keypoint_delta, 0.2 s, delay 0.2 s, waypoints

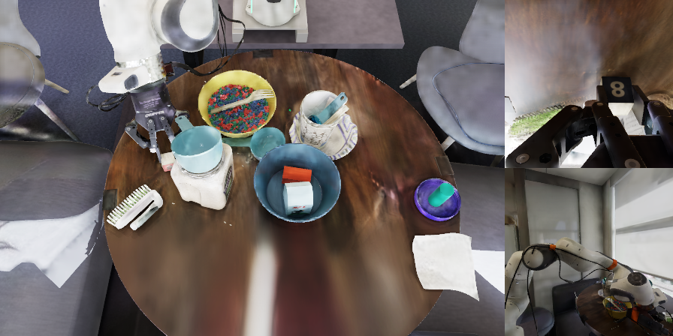R -188 773 421, 15 82 -56, 96 0 26, 29. Camera 798, 0 89 45, 100 0 0

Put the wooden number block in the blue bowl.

R491459549526502510470502494
